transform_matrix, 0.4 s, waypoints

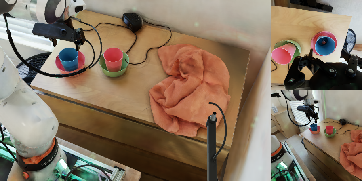R 391 142 129, 0 1 -100, -19 98 1, 88. Camera -303 -469 1059, 54 25 -80, 42 -91 0
matrix: -0.982 -0.189 0.000 0.391 -0.189 0.982 0.014 0.142 -0.002 0.014 -1.000 0.129; gripper: 0.088

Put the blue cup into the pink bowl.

matrix: -0.981 -0.195 0.002 0.388 -0.195 0.981 0.004 0.142 -0.002 0.003 -1.000 0.180
